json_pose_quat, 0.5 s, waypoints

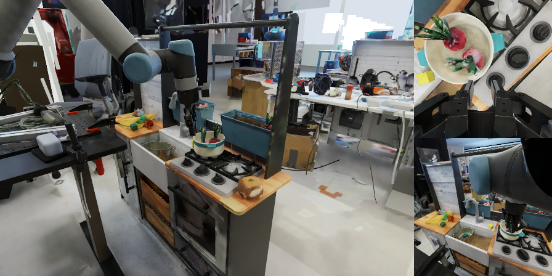R 619 -306 146, 12 -2 -99, -69 -72 -7, 27. Camera 154 -957 451, 58 71 -39, 77 -63 0
{"arm": {"position": [0.619, -0.306, 0.146], "rotation": [0.015, -0.927, 0.371, -0.057], "gripper": 0.027}}

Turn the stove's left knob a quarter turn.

{"arm": {"position": [0.587, -0.308, 0.169], "rotation": [0.026, -0.826, 0.562, -0.038], "gripper": 0.013}}
